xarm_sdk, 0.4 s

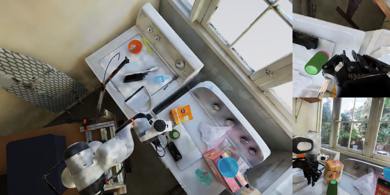R 406 132 79, 1 -2 -100, -61 79 -2, 29. Camera 320 123 1345, 4 19 -98, 98 -20 1
arm.set_servo_cartesian([405.8, 132.5, 79.0, -178.9, -0.1, -142.1])
arm.set_gripper_position(291)

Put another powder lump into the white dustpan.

arm.set_servo_cartesian([407.6, 133.4, 24.9, -180.0, -0.3, -140.6])
arm.set_gripper_position(288)
